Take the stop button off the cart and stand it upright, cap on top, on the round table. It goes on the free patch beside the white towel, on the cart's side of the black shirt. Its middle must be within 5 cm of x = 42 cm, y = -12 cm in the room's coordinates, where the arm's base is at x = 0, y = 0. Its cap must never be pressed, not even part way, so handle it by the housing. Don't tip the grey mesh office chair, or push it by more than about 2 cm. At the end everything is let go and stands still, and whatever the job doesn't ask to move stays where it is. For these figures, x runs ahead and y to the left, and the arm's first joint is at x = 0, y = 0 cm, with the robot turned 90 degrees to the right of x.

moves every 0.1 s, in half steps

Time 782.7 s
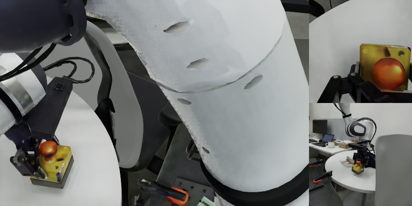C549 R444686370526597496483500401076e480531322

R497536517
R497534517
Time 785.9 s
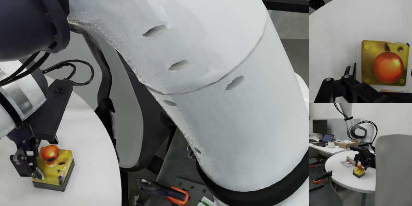C549 R442688373523597497485500401089e478533323

R479382499
R479380496
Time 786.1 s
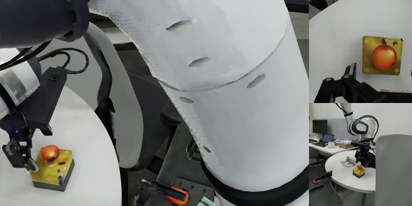C549 R439680373523597496485500401089e482529322

R483396497
R488410497
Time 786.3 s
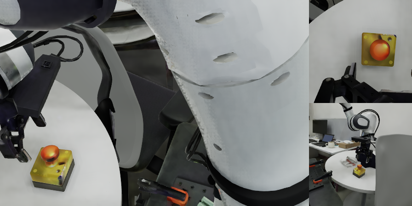C549 R438673373522598496485499401089e487526321

R495440497501504494500
R499466497501504494500
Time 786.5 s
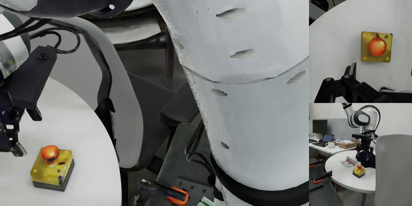C549 R437668373521598495485499401089e490524321

R503484499501502494500
R504492500503502492500
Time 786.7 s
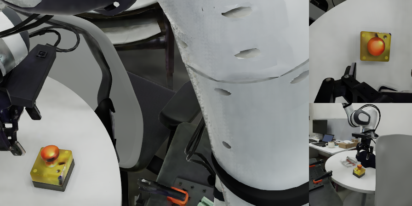C549 R437668373521598495485498401089e491523321

R503494502503502492500
R503492502503502492500
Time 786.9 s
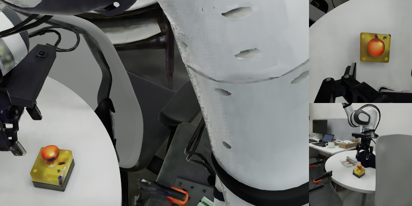C549 R437668373523597495484499401089e491523320

R501494503
R500496504
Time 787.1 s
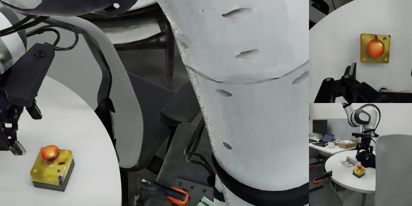C549 R437667373524597495484499401089e490523320

hold
hold
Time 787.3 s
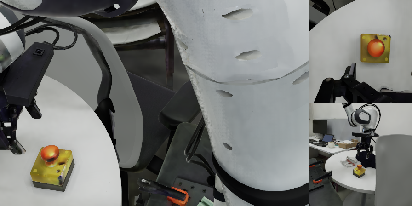C549 R437666373524597496484500401089e490523320

hold
hold
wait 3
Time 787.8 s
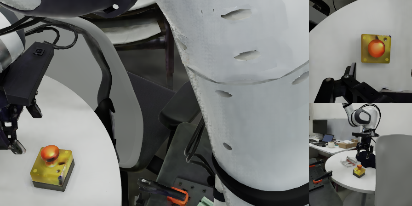C549 R437667373525597496484500401089e490523320

hold
hold
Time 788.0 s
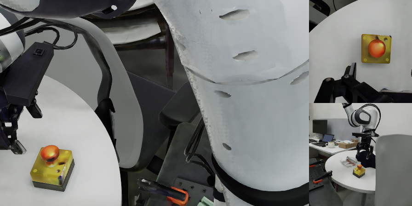C549 R437667373525597496484500401089e490524320

hold
hold
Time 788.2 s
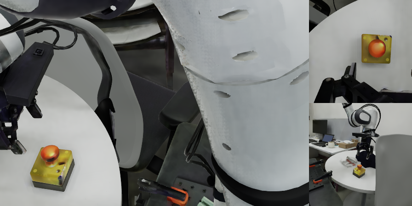C549 R437667373525597496484500401089e490524320

hold
hold
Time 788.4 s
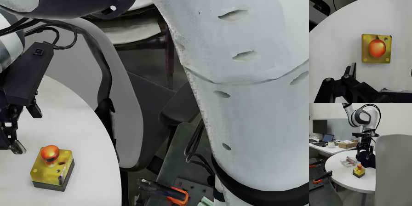C549 R437667373525597496484500401089e490524320

hold
hold
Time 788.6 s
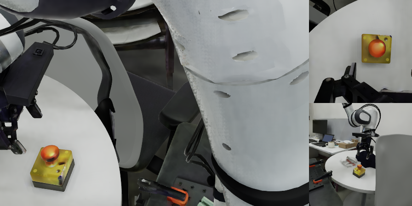C549 R437667373525597496484500401089e490524320

hold
hold
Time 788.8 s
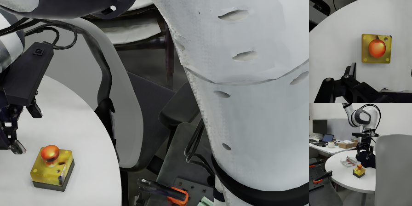C549 R437667373525597496484500401089e490524320

hold
hold
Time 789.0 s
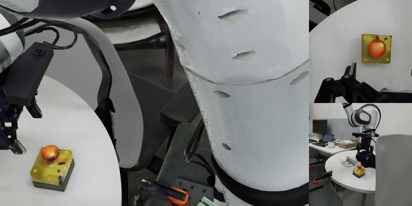C549 R437667373525597496484500401089e490524320

hold
hold
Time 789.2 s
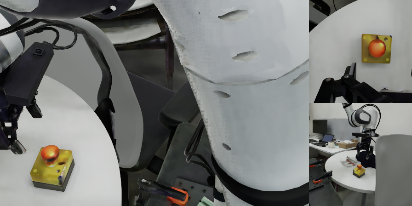C549 R437667373525597496484500401089e490524320

done
